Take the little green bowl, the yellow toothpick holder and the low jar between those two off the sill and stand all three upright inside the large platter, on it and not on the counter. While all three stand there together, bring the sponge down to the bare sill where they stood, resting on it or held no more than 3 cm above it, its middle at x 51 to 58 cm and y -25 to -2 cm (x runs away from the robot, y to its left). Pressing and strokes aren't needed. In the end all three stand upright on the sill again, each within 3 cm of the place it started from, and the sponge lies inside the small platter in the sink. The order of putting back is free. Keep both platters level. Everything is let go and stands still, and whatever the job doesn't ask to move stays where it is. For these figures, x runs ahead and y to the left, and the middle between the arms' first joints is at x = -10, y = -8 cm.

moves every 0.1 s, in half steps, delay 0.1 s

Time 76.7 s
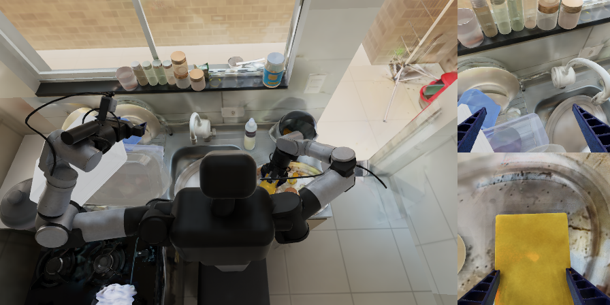C563 R547800352475587457413499550072e601704335 L410683375518557580597503477103e371685281

R500454498
R498466502
R498490502
hold
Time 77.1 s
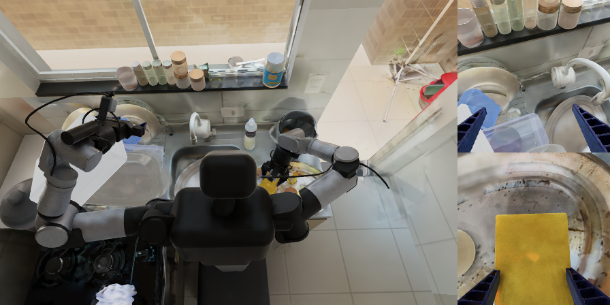C563 R547794352475587457413499550072e602702334 L410683375518557580597503477103e371685281

hold
R491468507500506500500
R484436517498512500500
R480424529500524502500
R481428531500536500500
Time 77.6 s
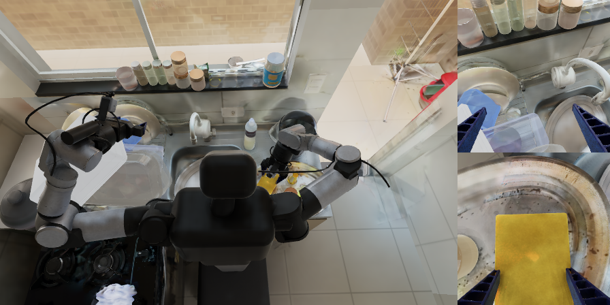C563 R545788353473586457416500554072e602699334 L410683375518557580597503477103e371685281

R481428531500536500500
R479428532500536502500
R479430534500536502500e502458486
R477432536502536502500e500460488
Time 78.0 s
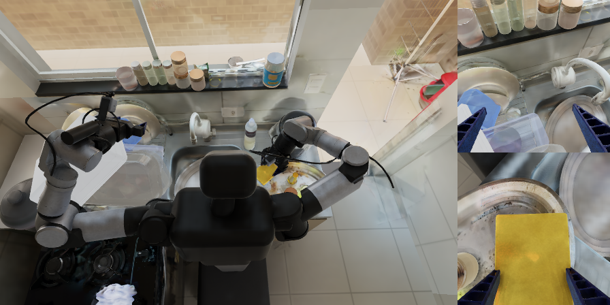C563 R540771360460585466436501577072e604692330 L410683375518557580597503477103e371685281

R478432540502538500500
R476432538500536502500
R474434542501536504500
R474434544502538502500
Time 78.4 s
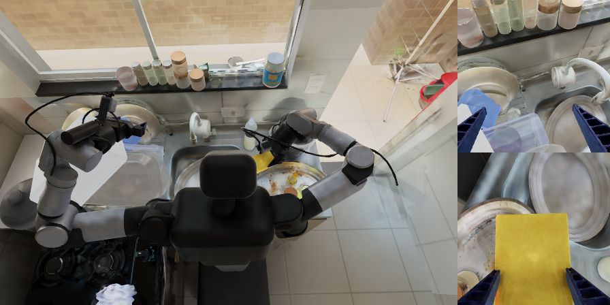C563 R535757367452585478460501592072e603685328 L410683375518557580597503477103e371685281

R475434546502538502500
R473434547503536504500
R473438549502536502500
R471438549502536502500
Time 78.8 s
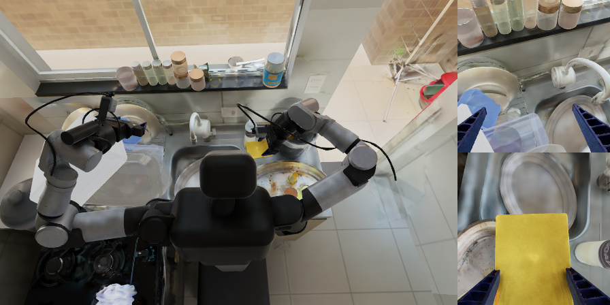C563 R531745376447584491485501599072e603682328 L410683375518557580597503477103e371685281

R471438551502536502500
R474440553502536502500
R472442555503536504500
R472444557503538504500e474470514
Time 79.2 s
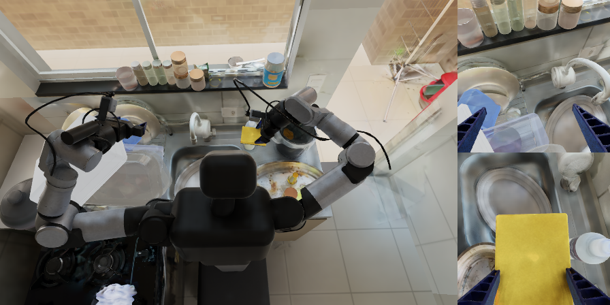C563 R524731387446584508516501599072e598677331 L410683375518557580597503477103e371685281

R473446559502538502500e468468517
R475448561504536499500
R473452563504536501500
R473454563502538502500
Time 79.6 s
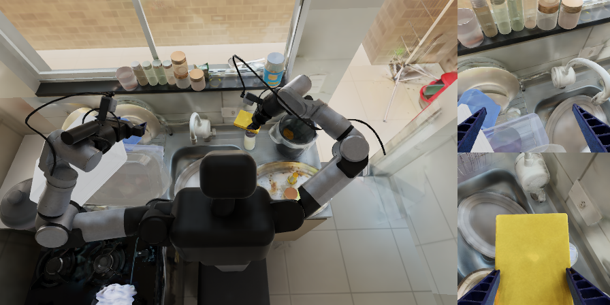C563 R518721399450583524544500590072e592672335 L410683375518557580597503477103e371685281

R475458562502536502500
R475462561502532502500
R484476543502522500500e467502525
R487478545502522500500e464504528
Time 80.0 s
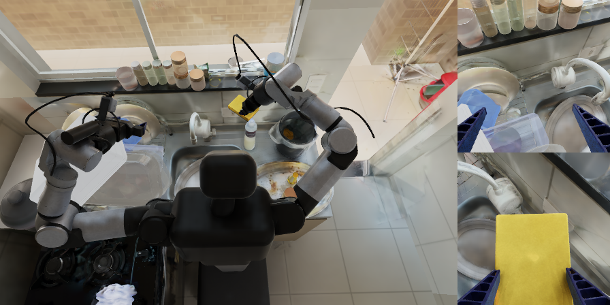C563 R513713411457582537564500576072e582668340 L410683375518557580597503477103e371685281

R478476556500530502500
R482480541502522502500
R487484545502524502500
R483484561502532500500
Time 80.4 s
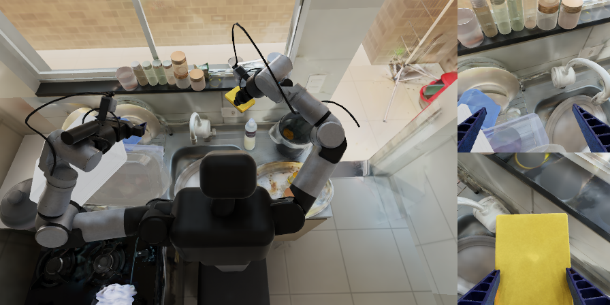C563 R509709421463582544577500564072e573667345 L410683375518557580597503477103e371685281

R485486545502522500500
R487488547502524502500e444506521
R485492563502532500500e419512527
R480496543500522502500
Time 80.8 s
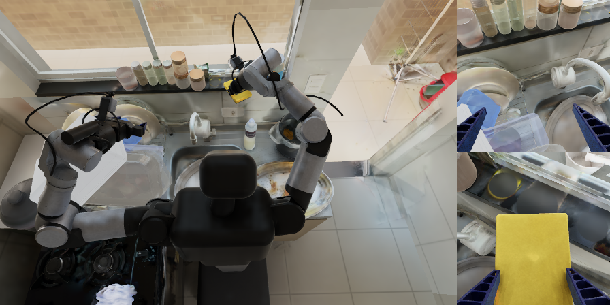C563 R506707432473581552588499547072e561667349 L410683375518557580597503477103e371685281

R488494540500514502500
R491496546500512500500
R492500538500510500500
R497498533502506500500
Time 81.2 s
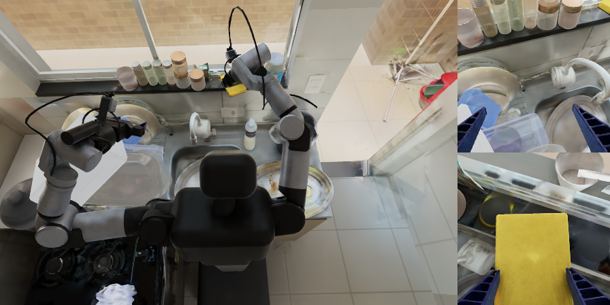C563 R502707439478581554592500539072e547669352 L410683375518557580597503477103e371685281

R496498529
R497500523
R502504514
R503508508
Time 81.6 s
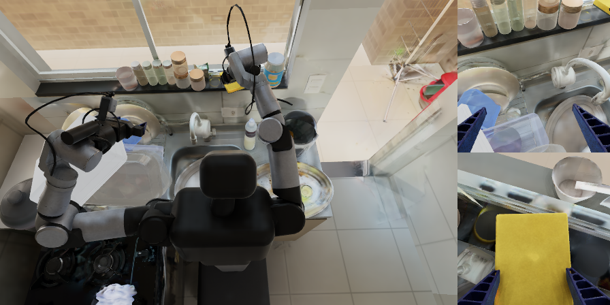C563 R501707445479581555593499537072e531672352 L410683375518557580597503477103e371685281

R501512504
R499512504
R499510504
R501510504
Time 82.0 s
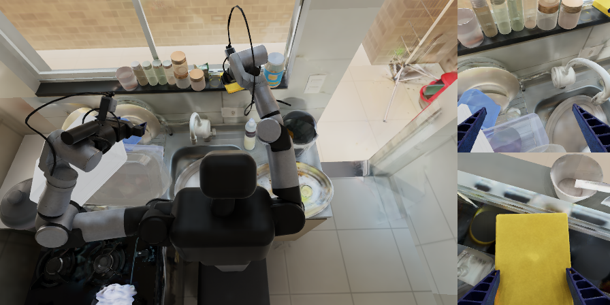C563 R501709446479581555593499536072e530673352 L410683375518557580597503477103e371685281

R501510504
R501508504
R500506502
R500504500
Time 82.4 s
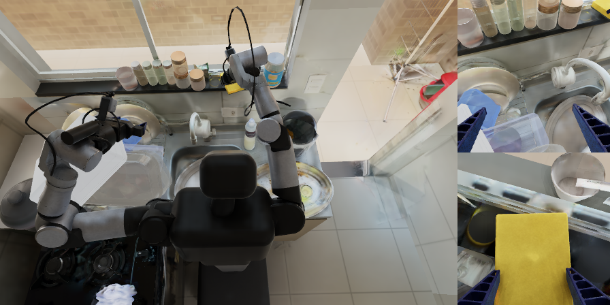C563 R501710446479581555593499536072e531674353 L410683375518557580597503477103e371685281

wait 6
Re502500502
R498498498500498502500e508498501
R495496497500496502500e516496502
R493492493500494502500e520494501
R490490489499492504500e527490502
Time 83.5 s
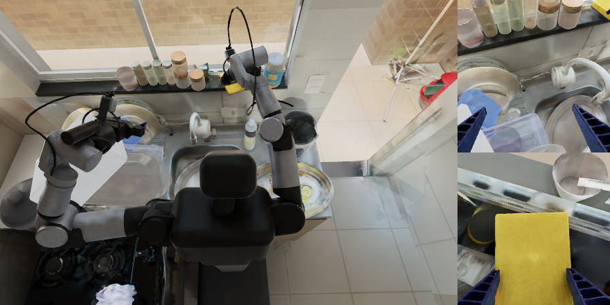C563 R501710446478581554592500538072e533674353 L410683375518557580597503477103e371685281

R490488485499490504500e536488500
R493488481500490502500e547486501
R492488475500488502500e555486500
R491494467498486502500e550488496
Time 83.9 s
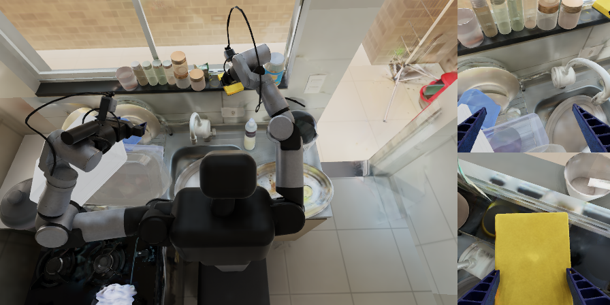C563 R499708443472581552590502544072e541671353 L410683375518557580597503477103e371685281

R490494461496486503500e552486494
R497498454496486501500e555486492
R499500443496486503500e563486488
R502504435496484501500e568488483
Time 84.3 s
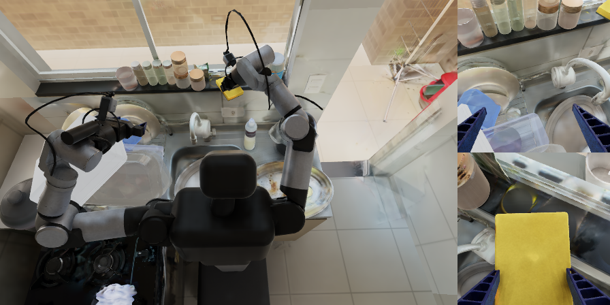C563 R498708434466581547585506553072e553669352 L410683375518557580597503477103e371685281

R505512428494484499500e564490482
R506514420492484499500e563492478
R513520413492484499500e567494474
R516524406492486499500e568496471
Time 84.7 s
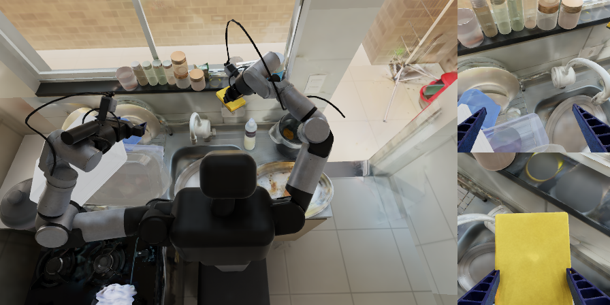C563 R500710418461584538578509561072e566667348 L410683375518557580597503477103e371685281

R519530402491486497500e564498468
R521534398491486495500e560498467
R525536397489488496500e557500463
R526538395489488496500e555502461
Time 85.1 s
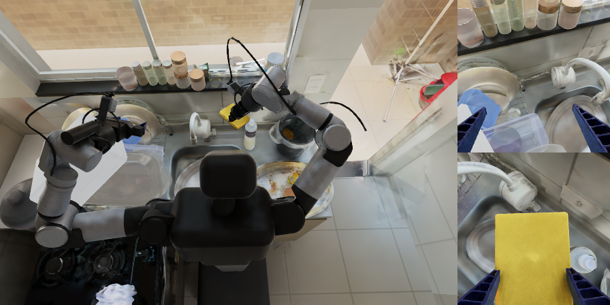C563 R504717398459587529573512568072e580667341 L410683375518557580597503477103e371685281

R529542396489490496500e551504462
R529542398489490496500e547504462
R530540404491492493500e541506463
R529538411491494493500e535506464
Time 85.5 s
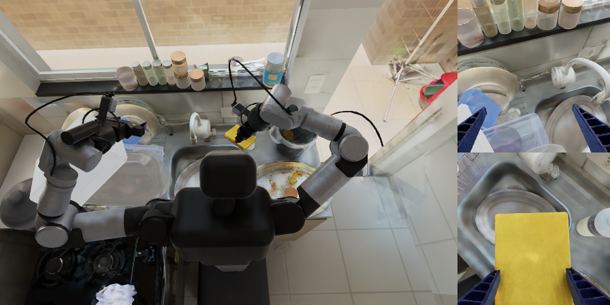C563 R510725377461590519568515571072e590667333 L410683375518557580597503477103e371685281

R525536415491492495500e531506467
R523532426493494495500e528506469
R521528436493496495500e522504474
R516520449495496497500e517504477
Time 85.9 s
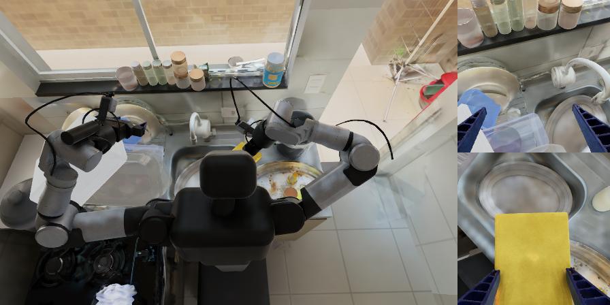C563 R516733360464592511566517573072e596669327 L410683375518557580597503477103e371685281

R513514466e514504484
R507508481498500500500e509502491
R503502491e501500496
hold
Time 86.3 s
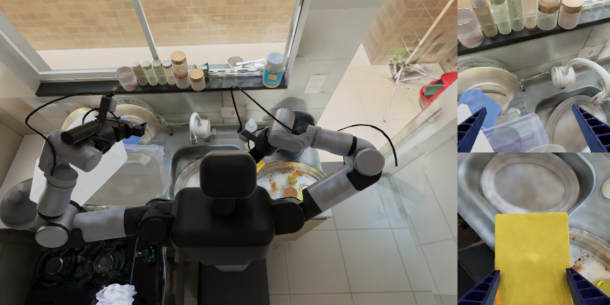C563 R518736354465593509565518574072e599669324 L410683375518557580597503477103e371685281

hold
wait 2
R495504507502498500500e495500507
R486516526502494500500e486504524
R475536550504488499500e475514548
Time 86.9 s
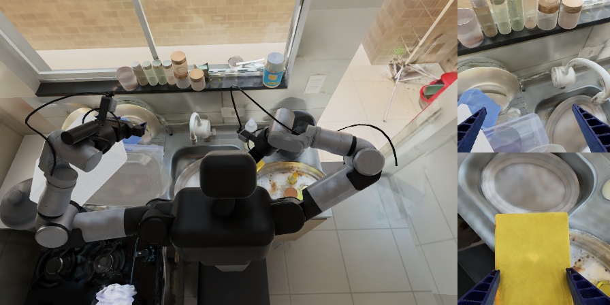C563 R518736354464593509565518574072e599669324 L410683375518557580597503477103e371685281

R463560573506484499500e464526566
R450584583506478501500e454542580
R442610584506474501500e446562585
R435636575507472503500e440586586
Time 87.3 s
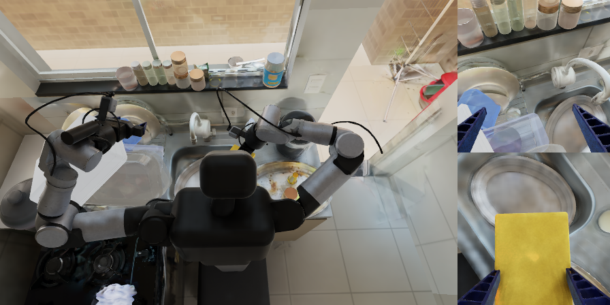C563 R508750370463593509552513585072e589677339 L410683375518557580597503477103e371685281

R426656560507470503500e435606577
R421672538507468505500e431622563
R417676513507466507500e430632545
R417674486507466507500e433634524
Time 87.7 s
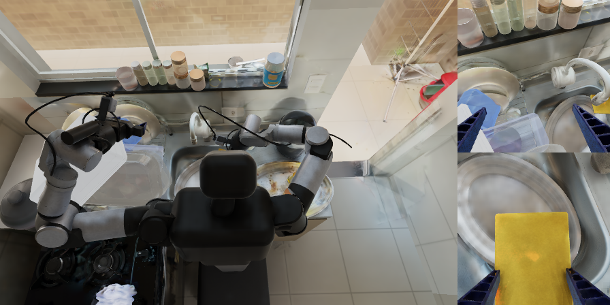C563 R491783382458591506528507596072e576698354 L410683375518557580597503477103e371685281

R418658468507468507500e434628508
R424636455507472507500e442614493
R434606451505476507500e451592485
R449576457503482508500e465568483
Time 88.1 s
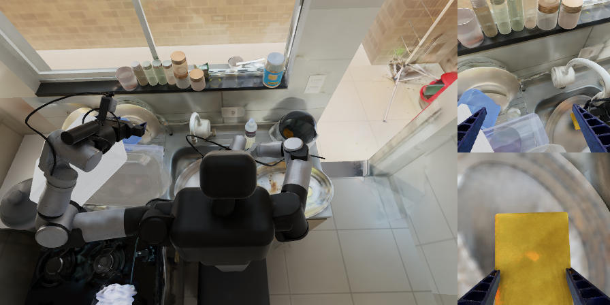C563 R474814375452588501504501600072e563723356 L410683375518557580597503477103e371685281

R472544476503492506500e480540489
R493518491e493514495
R498504500
hold
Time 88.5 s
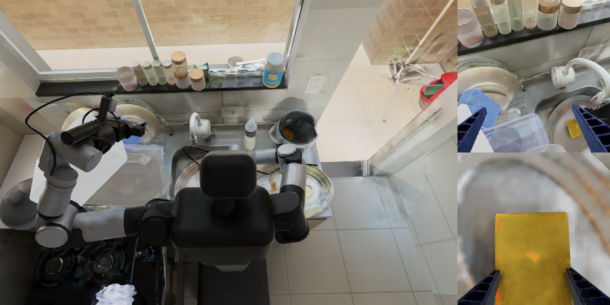C563 R469822370450586499498500600072e559731354 L410683375518557580597503477103e371685281

hold
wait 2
R500516500
R500532500
R504530497
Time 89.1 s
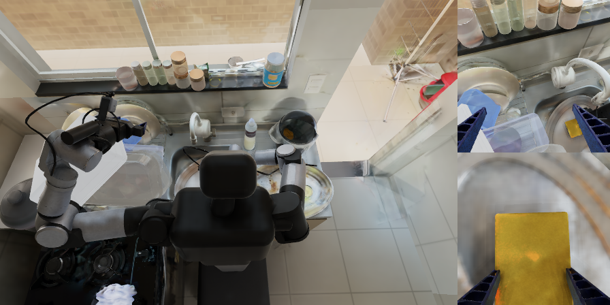C563 R468822371449586499498499600072e558731354 L410683375518557580597503477103e371685281

R502518500
R500508500500500500526
R502504500500500498526
R502502500500498498516
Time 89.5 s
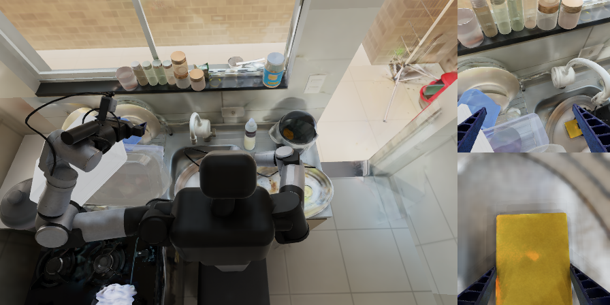C563 R468827370450586499498500600088e557733353 L410683375518557580597503477103e371685281

hold
hold
hold
hold
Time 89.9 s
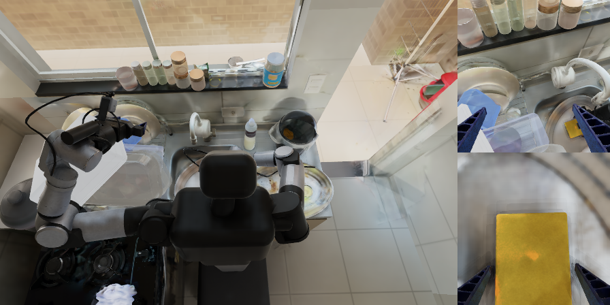C563 R469827370450587499497500600097e558733353 L410683375518557580597503477103e371685281

R514464500
R526428500
R515446504
R500482498
hold
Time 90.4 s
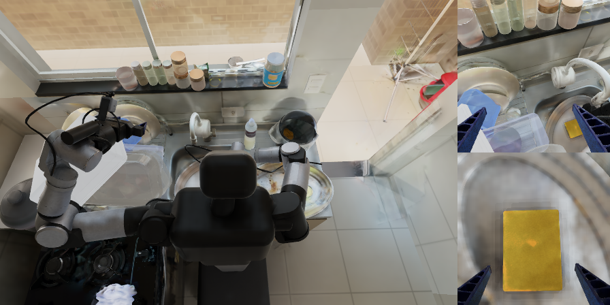C563 R472818371450587499498500600097e562728354 L410683375518557580597503477103e371685281

hold
hold
R502498498498502502500e508502497
R507492495495504505500e517506493
R515486492487506508500e532514485
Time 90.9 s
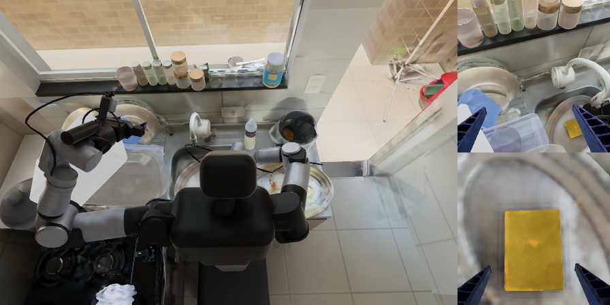C563 R472817370449586498498501600097e564728354 L410683375518557580597503477103e371685281

R523476488481508511500e545518477
R533468489478512516500e558520469
R541456490479512519500e571522459
R553446492479512523500e577520448
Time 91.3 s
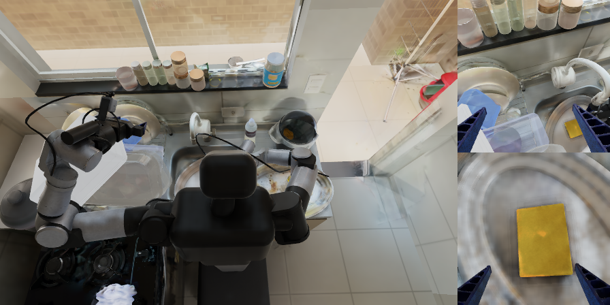C563 R478812367441580490503515599097e574731348 L410683375518557580597503477103e371685281

R562436495480512527500e582514439
R575428499484512529500e584508430
R585418499490510530500e583500422
R593410498496508529500e581488419
